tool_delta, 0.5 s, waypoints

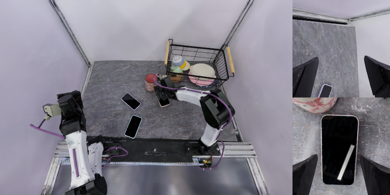R 98 807 479, -20 78 59, 95 0 32, 81. L -413 612 343, -64 41 65, 9 -80 59, 84. Camera 854, -2 87 50, 100 3 0

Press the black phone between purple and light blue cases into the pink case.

R502500498500500500501 L500500500500500500501
